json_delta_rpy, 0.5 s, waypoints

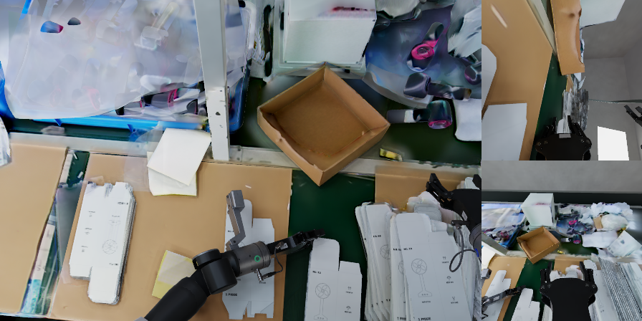R 465 -234 241, 80 13 -58, 15 -99 -1, 70. L 388 -27 -22, 50 -79 -34, 18 -29 94, 29. Camera 97 93 1052, 38 7 -92, 18 -98 0

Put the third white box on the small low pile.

{"right": {"rotation": {"roll": 0.0, "pitch": 0.1, "yaw": -0.1}}, "left": {"position": {"x": 0.5, "y": -2.2, "z": 8.8}, "rotation": {"roll": -6.6, "pitch": -9.7, "yaw": -0.5}, "grip": 0.00}}
